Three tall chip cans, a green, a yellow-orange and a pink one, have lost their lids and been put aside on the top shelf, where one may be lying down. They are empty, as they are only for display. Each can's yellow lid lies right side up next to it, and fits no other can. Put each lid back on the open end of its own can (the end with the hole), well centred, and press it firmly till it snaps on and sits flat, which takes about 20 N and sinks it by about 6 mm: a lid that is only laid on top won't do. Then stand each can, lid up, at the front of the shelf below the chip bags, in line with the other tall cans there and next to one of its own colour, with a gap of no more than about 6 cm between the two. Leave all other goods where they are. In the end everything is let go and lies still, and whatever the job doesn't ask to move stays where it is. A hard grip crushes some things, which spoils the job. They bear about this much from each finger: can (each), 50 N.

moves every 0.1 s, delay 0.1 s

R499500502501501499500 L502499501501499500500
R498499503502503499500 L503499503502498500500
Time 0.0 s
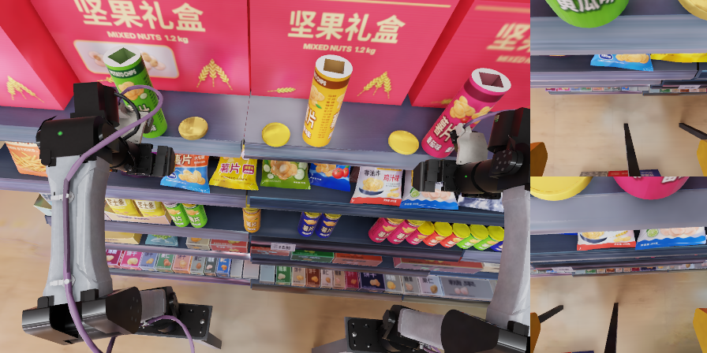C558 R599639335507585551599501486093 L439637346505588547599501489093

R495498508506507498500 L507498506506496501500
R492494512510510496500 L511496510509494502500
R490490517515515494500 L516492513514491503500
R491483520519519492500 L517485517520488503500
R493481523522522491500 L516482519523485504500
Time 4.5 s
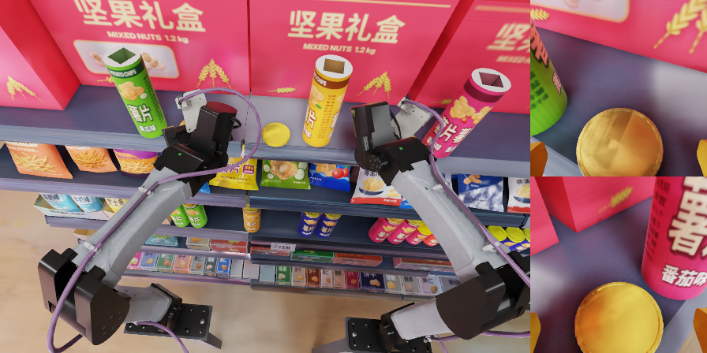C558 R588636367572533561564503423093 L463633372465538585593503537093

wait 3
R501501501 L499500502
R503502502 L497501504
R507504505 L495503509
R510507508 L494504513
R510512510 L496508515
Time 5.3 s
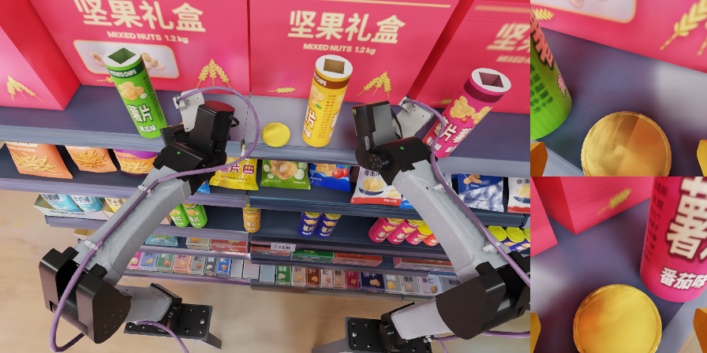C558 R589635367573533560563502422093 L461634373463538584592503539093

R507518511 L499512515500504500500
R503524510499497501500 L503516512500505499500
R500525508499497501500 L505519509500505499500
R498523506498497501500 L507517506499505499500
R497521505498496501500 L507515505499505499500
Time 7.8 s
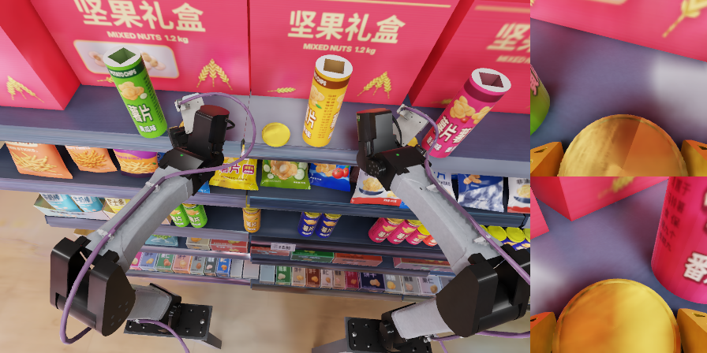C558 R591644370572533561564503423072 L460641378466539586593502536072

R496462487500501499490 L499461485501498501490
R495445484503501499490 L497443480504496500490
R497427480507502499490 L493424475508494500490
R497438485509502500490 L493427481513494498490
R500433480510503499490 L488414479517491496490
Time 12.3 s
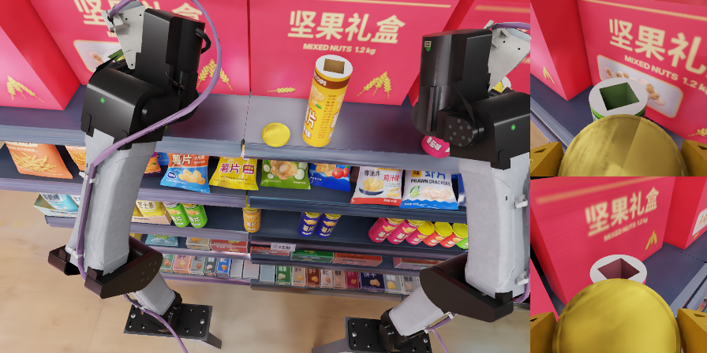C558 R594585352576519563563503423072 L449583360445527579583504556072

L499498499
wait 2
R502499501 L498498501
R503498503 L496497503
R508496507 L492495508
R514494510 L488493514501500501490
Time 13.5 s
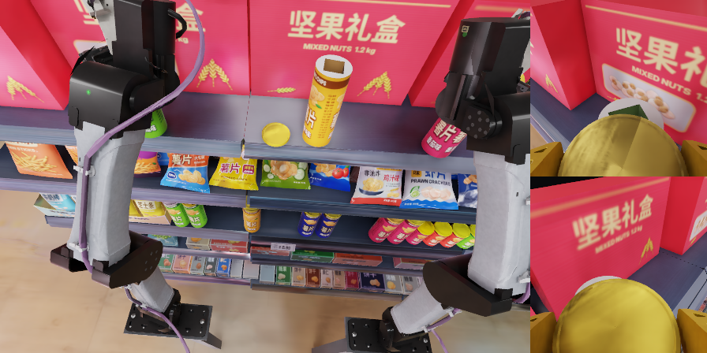C558 R605582356577518561562505421072 L440581367444527578582504557072

R515504534499497499490 L486497534503503501490
R513507531498497500490 L487499530503503500490
R511511530497497500490 L489499525503503499490
R507515524496497502490 L492502520502502498490
R504516518496497503490 L495507518500502497490
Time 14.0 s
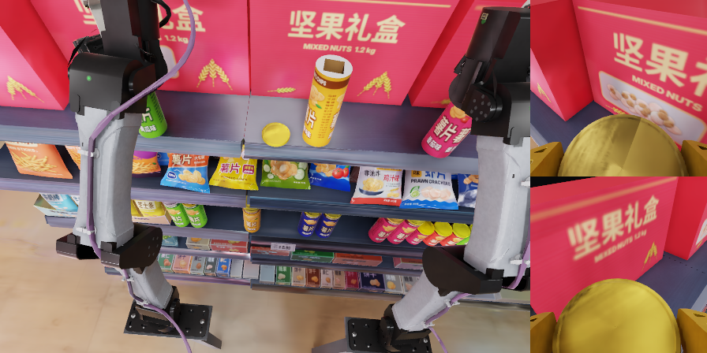C558 R611584363576519562562504422072 L435583375445528578582505556072

R502519515495498504490 L497511514499501496490
R501522514494498504490 L497513509498501495490
R501525511493499505490 L497514505497500495490
R501527509492500505490 L497516504496499495490
R501526509491500504490 L498514504497499496490
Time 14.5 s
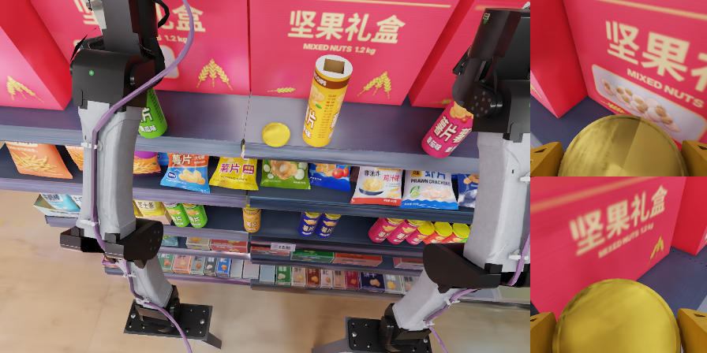C558 R612587365574523563564505423072 L435587378447533578584505555072

R500526509491500503490 L498513504497499496490
R501525509491500503490 L497513504497499497490
R501523507492500503490 L497513504497499497490
R501523507491500503490 L497514504497499497490
R501524508491500503490 L498517505496499497490
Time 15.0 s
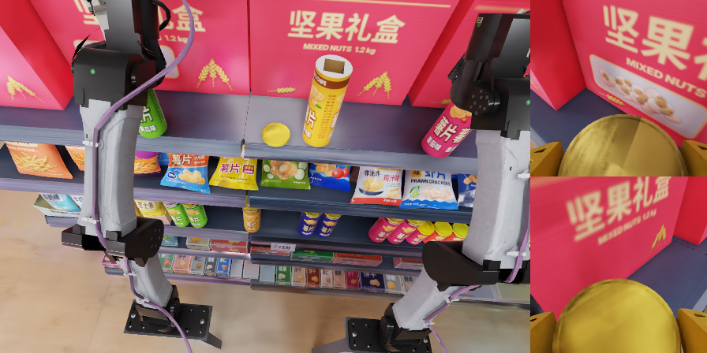C558 R612591365573529563564504424072 L435590378448537577584505554072

R501522508492500502490 L498516505496499498490
R501519506492500501490 L499517503495500498490
R501519505492500501490 L499517502494500498490
R501519505492500501490 L499517501493500499490
R501519505492500501490 L498517501493500499490
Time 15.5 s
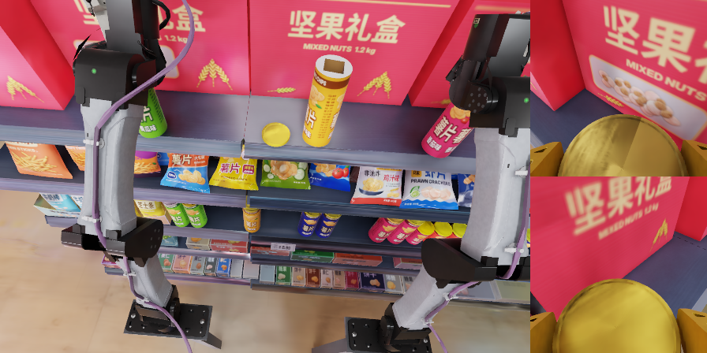C558 R612592366572531562564504424072 L434590379448536577583503555072

R501519505492500501490 L498517501493500499490
R501519505492500501490 L499517501493500499490
R500518505492500501490 L499517501493500499490
R499517505492499501490 L499517501493500499490
R499516503493499501490 L499516502494500499490
R499515501493499500490 L500515502494500499490
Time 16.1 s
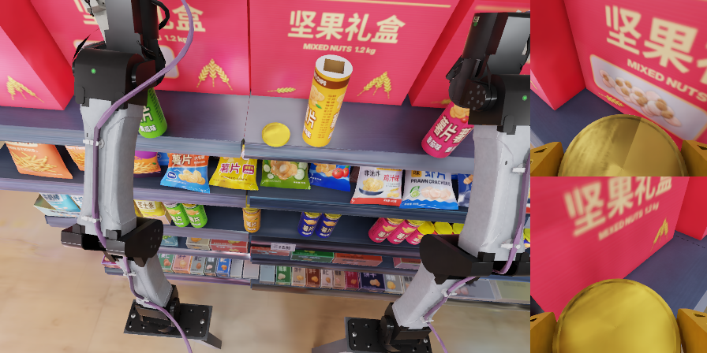C558 R612593367572531562564505423072 L434590379447536577583502556072

R499515501493500500490 L500515502494501500490
R499514501493500500490 L500514502494501500490
R499514501493499500490 L501515502494501500490
R499514501493499500490 L501514502493501500490
R499514501493499500490 L501514502493501500490
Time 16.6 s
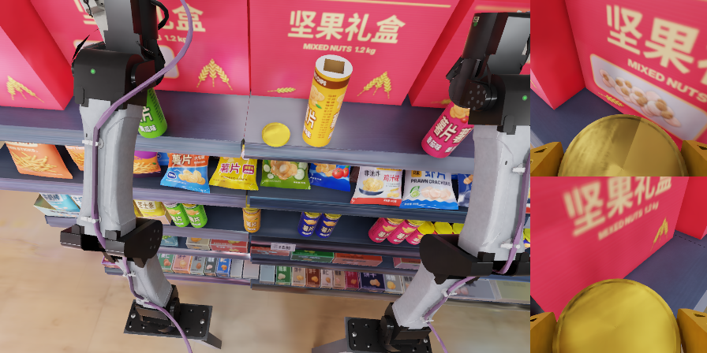C558 R612593367572531562563505423072 L434590379448536577583501556072

R499514501493499500490 L500514502493501501490
R499514501493499500490 L500514503494500501490
R499514501493499500490 L500514503494500501490
R499514501493499500490 L500514503494500501490
R497529502486498500490 L502529503487501501490
R495544503479497501490 L504544504480503501490
R494553503475496501490 L505552503476503501490
R493559502471495502490 L505559502473504501490
R493563502470495502490 L506562501471504501490
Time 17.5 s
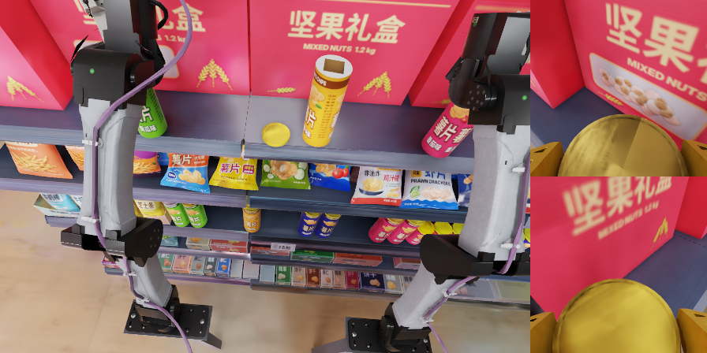C558 R612594367572532561564504423072 L434590379448537577583501555072

R500500500500500500490 L500500500500500500490
L500500500500500500490
L500504501
R500503501 L500505501
R500503501 L500503501
R499503501 L500501500499500500490
R499503501 L500500500
R500503501
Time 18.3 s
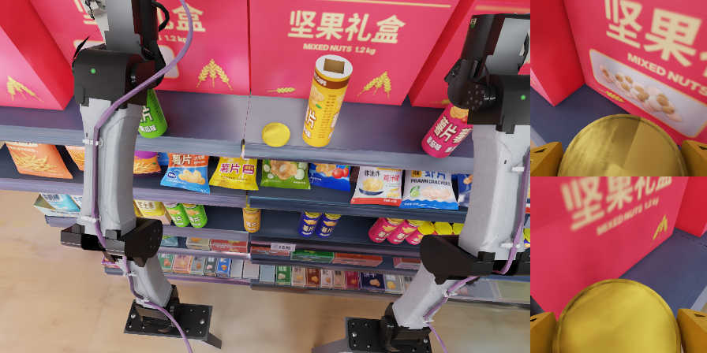C558 R612594367572533561564503423072 L434591379448538576583503555072

R500503501
R500503501
R500503501
R499503501
R499503500
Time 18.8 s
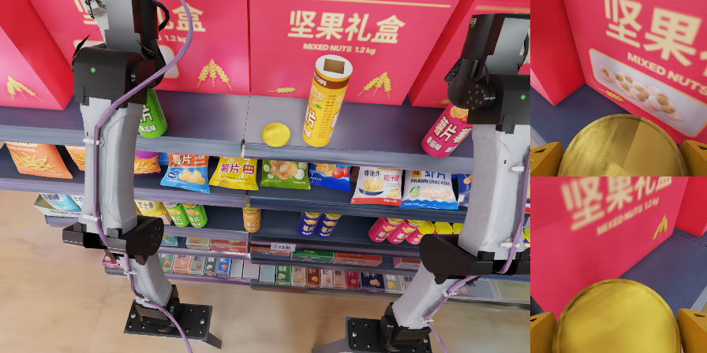C558 R612594367572533561563503423072 L434591379448539576583503555072

R499503500
R500503500
R500503500
R500503500
R500503500
R500503500
R499503500
R500503500
R500502500
R500501500
R500500500500500500490
hold
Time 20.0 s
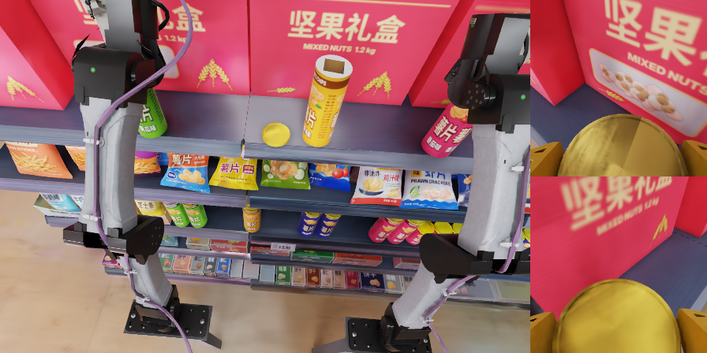C558 R612594367572533561563503423072 L434591379448539576583503555072

hold
hold
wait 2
R500500500500500500514 L500500500501500500514
R500500500500500500514 L500500500501500500514
R500499500501500500510 L500499500501500500510
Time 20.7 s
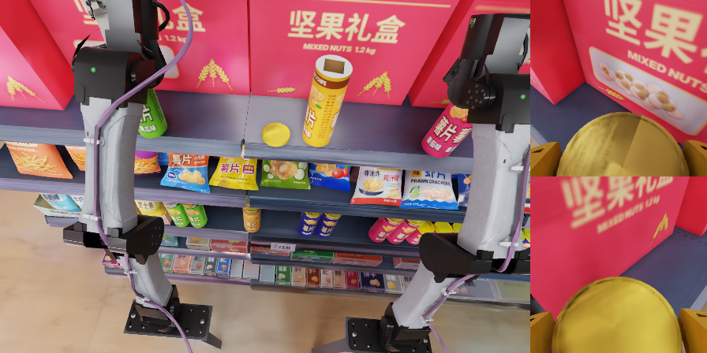C558 R611599367571539559565498424084 L434596379449545573584508554084

R502484500508501499500 L500482500509500500500
R503473497513502499500 L499476499512499499500
R503470496514502499500 L499476499512499499500
R503473496513502500500 L499479499511499499500
R503477496512502500500 L499483498510499499500
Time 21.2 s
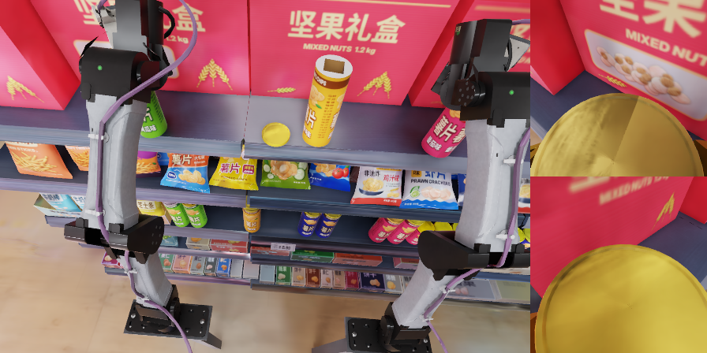C558 R611602368570541558565495425084 L435597380449545573584508554084

R503487496509502502500 L500494496507499499500
R503498498506502503500 L500502496505499498500
R502510501503502505500 L501509497505499497500
R501517503502501506500 L502512498505499496500
R500518505502500507500 L502512499506499496500
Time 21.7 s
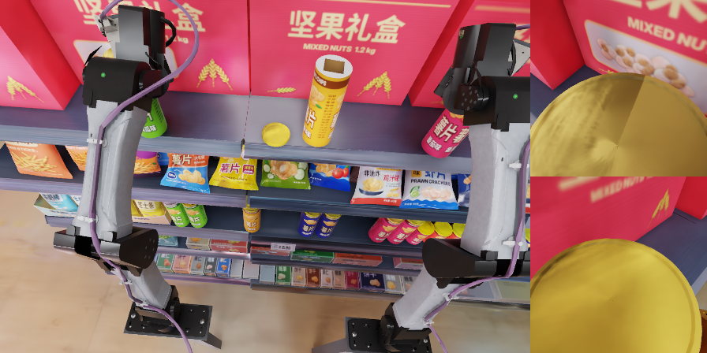C558 R612606366570544556564496423084 L434604378449548571584509554084

R499515504504500506500 L503509501507500496500
R499506504506500505500 L503504502508500496500
R498502504507500504500 L503499502508500497500
R499495505509500503500 L502494502508500497500
R499493504508500502500 L502492501508500498500
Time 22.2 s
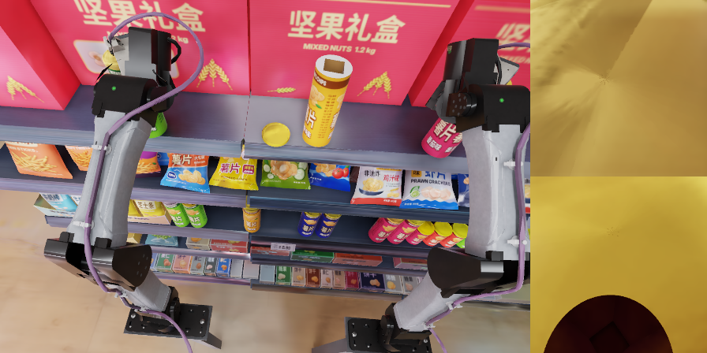C558 R612614366568550553564496423084 L434610378449549571583508554084

R499491504508500501500 L502492500507500498500
R499490504507500501500 L502492500506500498500
R500490503507500501500 L502492500505500498500
R500490503507500501500 L502492500505501499500
R499490503507500501493 L502492500505501499493
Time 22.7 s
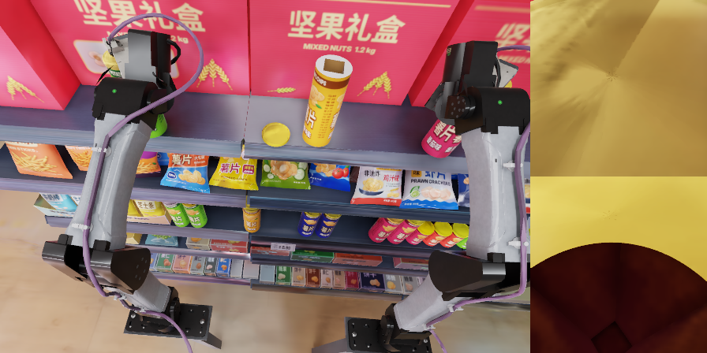C558 R612614366568549554563497423084 L434610378449548572583506555084

R499491502506500501493 L502493500504501499493
R500494502504500500487 L501493500503500499487
R500498502502499500487 L501496500502500499487
R500501501500499500487 L501497500501500499487
R500501501499500500490 L501497500501500500490
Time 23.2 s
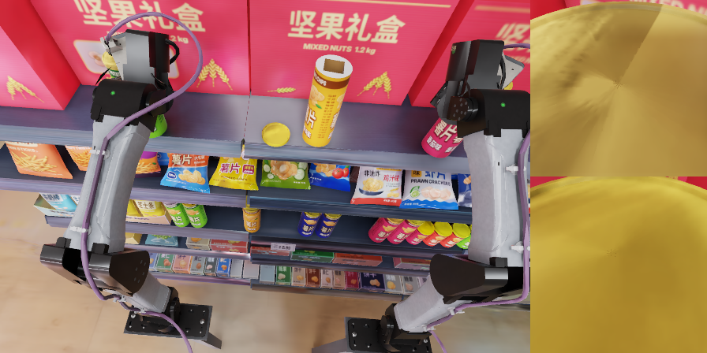C558 R612611367568546557563503423068 L435609378450546573584504555069

R500501501499500500493 L501497500501500500493
R500501501499500500493 L500497500501500500493
R500498500 L499494499
R500495499 L499491498
R499490492498498500490 L501487491500501499490
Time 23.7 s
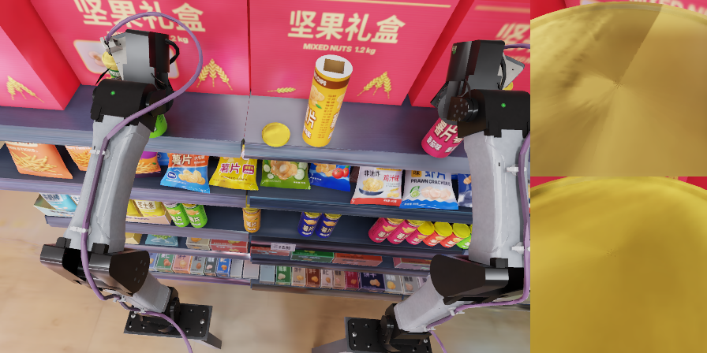C558 R612611367568546558564503423068 L435609378450546574584503555068

R499487486497497501490 L502484485498502499490
R497491473494494502490 L505488472495505498490
R496494463492491503490 L507494463492508497490
R495499464491491502490 L507501463491508497490
R493501456491489503490 L509504458491509497490
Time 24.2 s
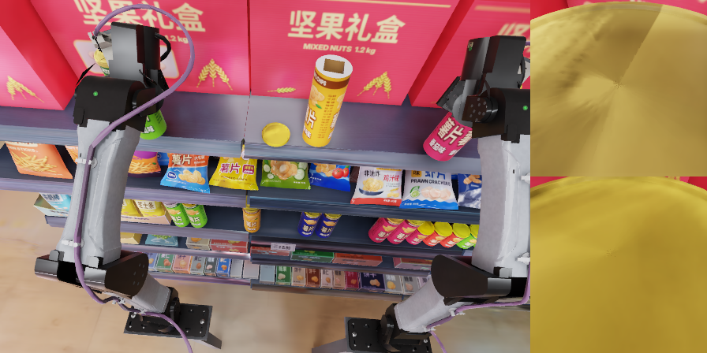C558 R611608361562550560568504427068 L436604371456549575586501550068

R491506452491487504490 L510507456491510497490
R492511455490487504490 L511512458491510497490
R491521462491487503490 L513528464489511498490
R489530471492487503490 L515540473488511498490
R489533480493488503490 L515543482488510499490
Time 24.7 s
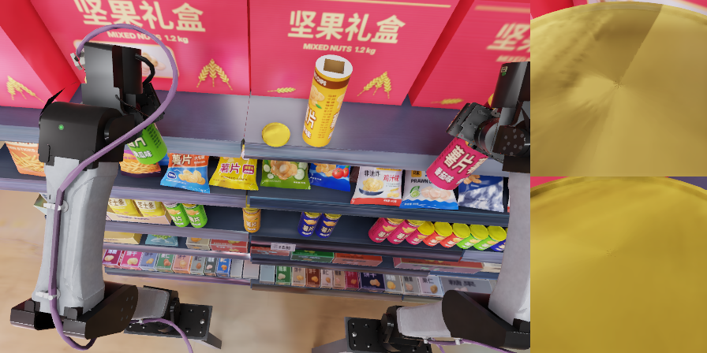C558 R608611343551560562576502435068 L438606355466556575591499542068

R490530492497489502490 L515543490491509500490
R492528501501490501490 L514543495494508500490
R492532504502491501490 L514544498496508500490
R495519506504493500490 L511527502499506500490
R495516507505493500490 L511524505501506500490
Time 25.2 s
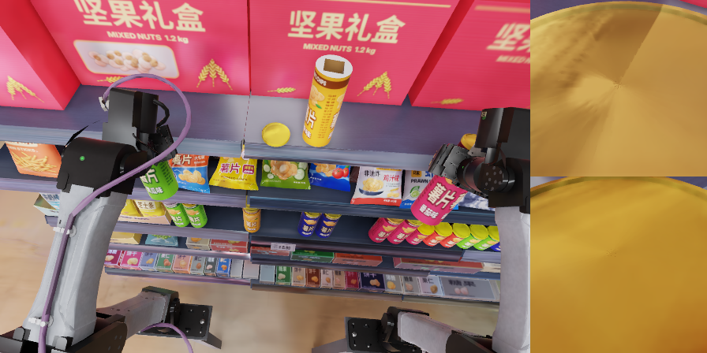C558 R605630336541570558582499443068 L441625348474568569594502534068

R495519508506493500490 L512527506502506500490
R494528505504493500490 L513538503501507500490
R495520505504494499490 L511528503501506500490
R496519508505494499490 L511526505502506500490
R496521509507494499490 L512527507503506501490
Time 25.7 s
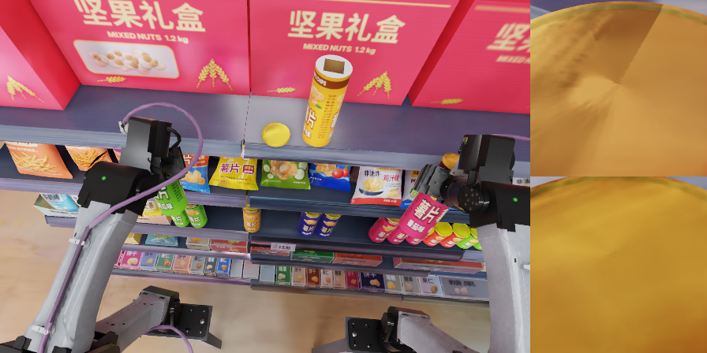C558 R603644335535573559586500449068 L445639347479570568596501529068

R495529508506493499490 L513537505502506501490
R496519508506494499490 L511529505502505501490
R496518511507493499490 L510528506503505501490
R496519512508493498490 L511528508505506500490
R494529510507492498490 L512536506504506501490
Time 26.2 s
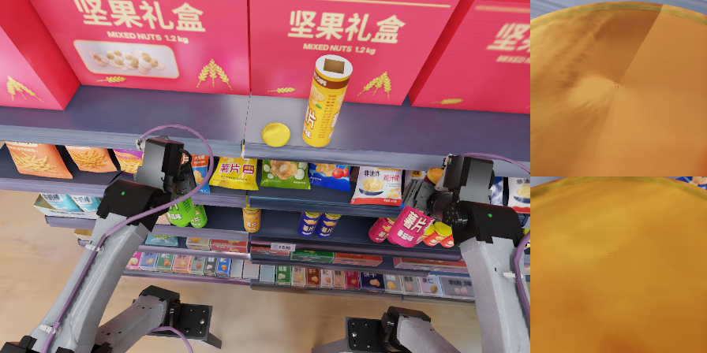C558 R601659334531573561589501454068 L448654346482571569597501524068

R495520510506494498490 L511527506503506501490
R495518512507494499490 L512526508504506501490
R495518513508493499490 L512527508505506501490
R494528512508492499490 L513537506504506501490
R495520510506494498490 L510528505503505502490
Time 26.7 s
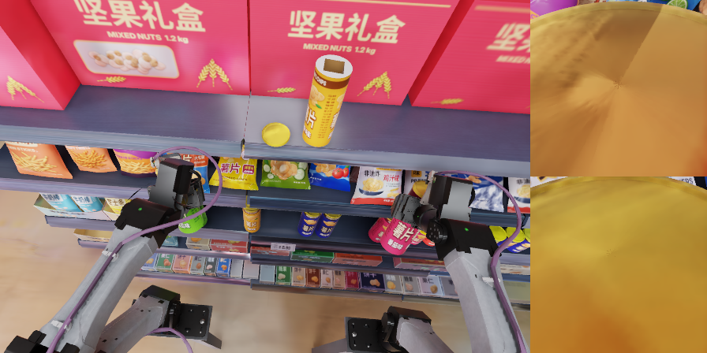C558 R599672334527574562591501459068 L451667346486571569598501520068

R495519511507494498490 L510527507503505501490
R495518514508495498490 L511527508504504501490
R494528513507494499490 L513537507503505501490
R494520511506495499490 L511531505502504501490
R494521513506495499490 L510532506502503501490
